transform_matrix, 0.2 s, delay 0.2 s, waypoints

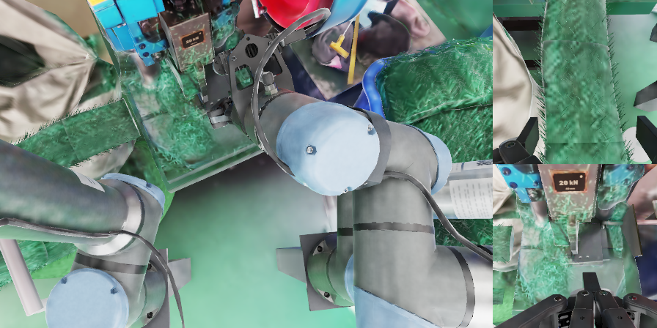R 314 -19 293, 58 21 -79, 34 -94 0, 0. L 305 489 121, 18 -47 -86, -94 -34 0, 88. Camera 67 9 791, 25 -7 -97, -10 -99 5
right matrix: 0.738 0.342 0.581 0.314 0.269 -0.940 0.212 -0.019 0.619 0.000 -0.785 0.293; gripper: 0.000
left matrix: 0.295 -0.939 0.175 0.305 -0.812 -0.343 -0.472 0.489 0.503 -0.003 -0.864 0.121; gripper: 0.088

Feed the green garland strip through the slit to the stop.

right matrix: 0.744 0.339 0.576 0.313 0.269 -0.941 0.207 -0.019 0.612 0.001 -0.791 0.294
left matrix: 0.295 -0.939 0.175 0.306 -0.814 -0.343 -0.469 0.489 0.501 -0.004 -0.866 0.101; gripper: 0.087
